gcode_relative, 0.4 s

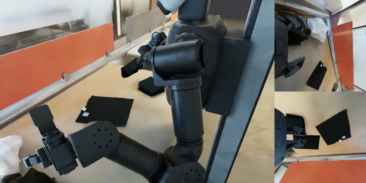R 378 -275 259, 57 -9 -82, 81 -14 57, 10. L 374 447 231, 75 -31 -59, -38 -92 0, 92. Camera -107 714 730, 38 -77 -51, -90 -44 0

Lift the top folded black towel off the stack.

T1 G91 G1 X52.2 Y55.7 Z-16.4 A-0.2 B-0.1 C13.9 S0.0
